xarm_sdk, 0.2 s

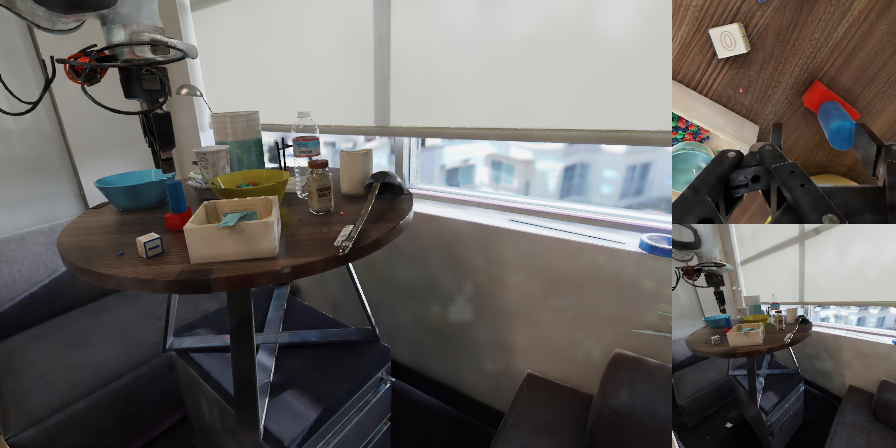R 413 16 126, 0 0 -100, 34 94 0, 56. Camera 66 -596 240, 76 54 -36, 56 -83 -5
arm.set_servo_cartesian([412.8, 16.1, 126.1, -179.8, 0.1, 160.3])
arm.set_gripper_position(539)

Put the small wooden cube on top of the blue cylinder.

arm.set_servo_cartesian([349.6, -22.6, 103.1, -179.9, -0.3, 172.4])
arm.set_gripper_position(540)
